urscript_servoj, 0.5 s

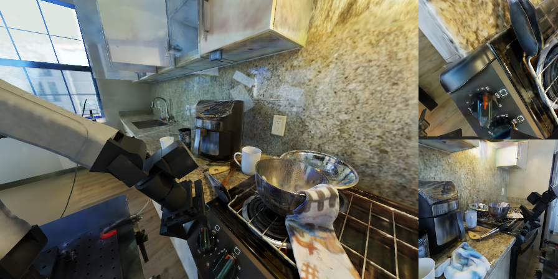R joints -19 86 50 -24 -9 -74, 322 -131 58, 52 -2 -86, 71 -54 45, 67. Camera 203 -338 385, 59 74 -33, 78 -62 0
servoj([-0.3402, 1.4945, 0.8685, -0.4181, -0.1520, -1.2948])
rq_move(26)

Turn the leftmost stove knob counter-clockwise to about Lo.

servoj([-0.3672, 1.3713, 0.9278, -0.6368, -0.1720, -1.3341])
rq_move(1)
